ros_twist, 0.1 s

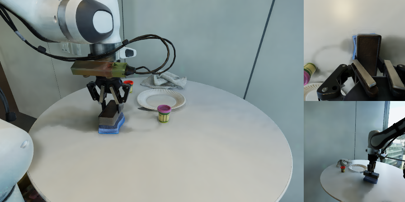R 351 -39 68, 0 0 -100, -28 96 0, 47. Camera -62 -350 346, 84 33 -44, 38 -92 3

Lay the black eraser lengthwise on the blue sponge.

twist: {linear: {x: 0.010, y: 0.008, z: -0.016}, angular: {x: -0.02, y: 0.01, z: -0.02}}
gripper: {position: 0.007}
